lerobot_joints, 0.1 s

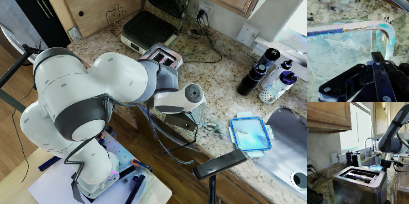R joints -9 0 -10 -150 33 151 -67, 432 -120 64, 15 20 -97, -33 93 14, 0. Camera 40 -292 984, 34 29 -90, 64 -77 -1
{"j1.pos": -8.7, "j2.pos": 0.4, "j3.pos": -9.7, "j4.pos": -149.7, "j5.pos": 33.3, "j6.pos": 151.5, "j7.pos": -66.9, "grip.pos": 0}

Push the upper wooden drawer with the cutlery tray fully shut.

{"j1.pos": -9.1, "j2.pos": -1.5, "j3.pos": -10.2, "j4.pos": -149.0, "j5.pos": 29.8, "j6.pos": 149.1, "j7.pos": -62.9, "grip.pos": 0}
